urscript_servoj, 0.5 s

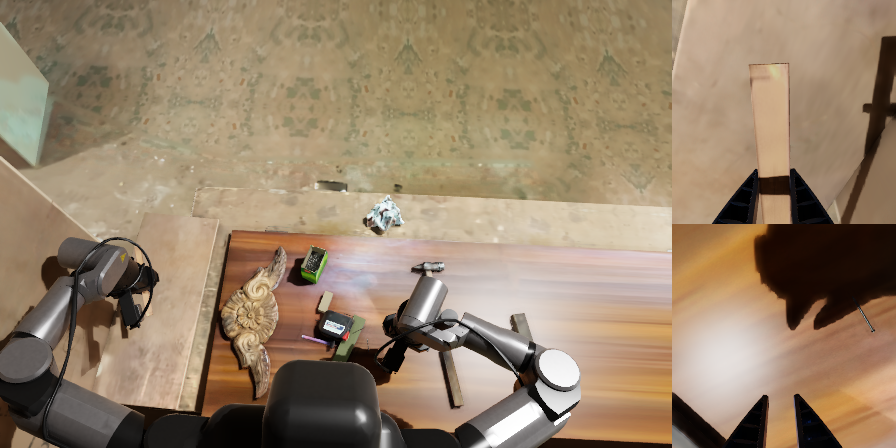R joints -57 -72 58 -123 102 -84 1, 289 -217 115, -5 0 -100, 43 90 -2, 16. L joints -62 90 -72 -83 -79 -67 61, 372 464 136, 2 -2 -100, -36 93 -2, 18. Camera 53 -37 1326, 41 1 -91, 6 -100 2
servoj([-0.9888, -1.2589, 1.0180, -2.1460, 1.7807, -1.4710, 0.0124]) # right
rq_move(214) # right
servoj([-1.0868, 1.5648, -1.2511, -1.4473, -1.3742, -1.1758, 1.0708]) # left
rq_move(210) # left

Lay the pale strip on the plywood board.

servoj([-1.1889, -1.0186, 1.2314, -2.1101, 1.8264, -1.4632, -0.3169]) # right
rq_move(216) # right
servoj([-0.8930, 1.3395, -1.1942, -1.1290, -1.4272, -1.0557, 1.2624]) # left
rq_move(225) # left
